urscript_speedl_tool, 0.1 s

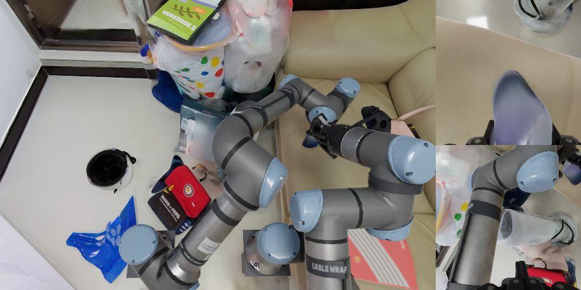R 271 622 395, -22 73 64, 52 65 -55, 0. L 455 992 616, 0 100 1, -27 0 96, 53. Camera 1492, 2 87 49, 100 -2 0

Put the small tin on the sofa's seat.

speedl(in_tool([0.000, 0.000, 0.000, 0.00, 0.00, 0.00]), a=5) # right
rq_move(255) # right
speedl(in_tool([0.000, 0.000, 0.000, 0.00, 0.00, 0.00]), a=5) # left
rq_move(23) # left
